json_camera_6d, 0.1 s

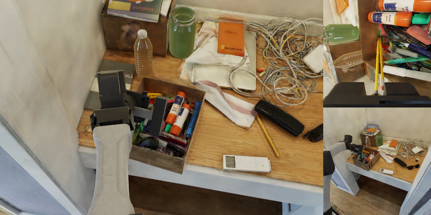R -113 -36 818, 18 -23 96, -20 94 27, 5. Camera 816, 0 -54 -84
{"arm": {"position": [-0.113, -0.036, 0.818], "rotation": [0.965, 0.234, -0.120, -0.196, 0.944, 0.266], "gripper": 0.005}}

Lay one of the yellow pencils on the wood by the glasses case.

{"arm": {"position": [-0.124, -0.050, 0.774], "rotation": [0.964, 0.246, -0.098, -0.204, 0.927, 0.315], "gripper": 0.000}}
